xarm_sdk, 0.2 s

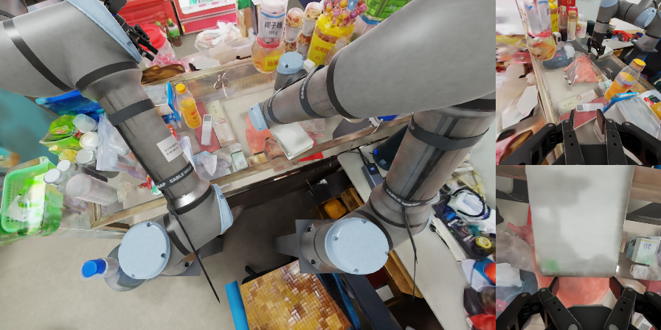R 499 -130 0, -1 0 -100, -48 88 0, 88. L 689 359 190, -20 -71 -67, -98 13 15, 42. Camera 8 11 737, 37 -1 -93, -2 -100 1
right.set_servo_cartesian([499.1, -129.9, 0.3, -179.9, -0.4, -151.6])
right.set_gripper_position(850)
left.set_servo_cartesian([689.4, 359.1, 189.8, 167.4, -46.4, -88.6])
left.set_gripper_position(409)

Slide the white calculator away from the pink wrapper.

right.set_servo_cartesian([493.9, -129.3, 2.2, -180.0, -0.3, -150.1])
left.set_gripper_position(404)
